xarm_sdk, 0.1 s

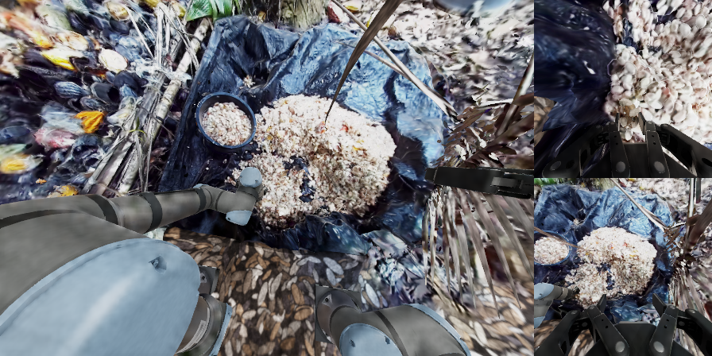R 370 -340 534, 50 1 -87, -2 -100 -3, 88. L 393 86 21, -6 4 -100, 77 -63 -7, 40. Camera 228 -40 803, 36 11 -93, 13 -99 -7
right.set_servo_cartesian([369.7, -339.8, 533.7, -178.3, -29.7, -1.8])
right.set_gripper_position(849)
left.set_servo_cartesian([392.5, 86.3, 20.7, -176.0, 0.2, 50.8])
left.set_gripper_position(387)

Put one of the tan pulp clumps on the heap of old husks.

right.set_gripper_position(850)
left.set_servo_cartesian([392.1, 86.5, 23.9, -176.3, 0.0, 50.8])
left.set_gripper_position(5)
